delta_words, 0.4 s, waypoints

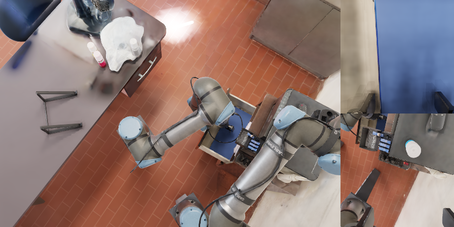R 498 994 90, -4 99 -16, 97 0 -23, 87. L 383 1816 314, 29 94 -17, 82 -34 -46, 78. Camera 2105, 0 97 23, 100 0 0

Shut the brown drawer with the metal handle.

R right 0 L left 2 up 22 away 2 tipaway 2 tipleft 4 open 1
